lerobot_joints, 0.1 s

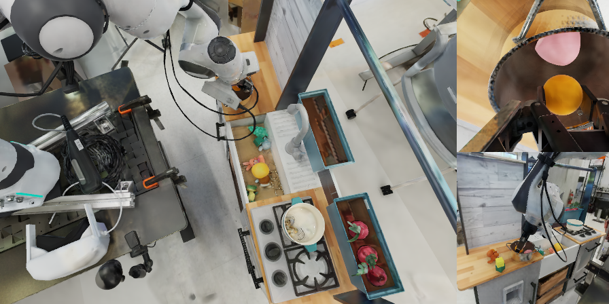R joints 15 61 -1 -93 52 168 -73, 678 164 48, 27 23 -93, -61 79 2, 40. Camera 450 -341 883, 11 30 -95, 93 -35 0
{"j1.pos": 15.5, "j2.pos": 60.9, "j3.pos": -0.7, "j4.pos": -92.9, "j5.pos": 52.0, "j6.pos": 168.2, "j7.pos": -72.6, "grip.pos": 45}

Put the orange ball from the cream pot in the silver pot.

{"j1.pos": 15.7, "j2.pos": 65.0, "j3.pos": -1.0, "j4.pos": -87.9, "j5.pos": 51.5, "j6.pos": 168.5, "j7.pos": -72.1, "grip.pos": 60}
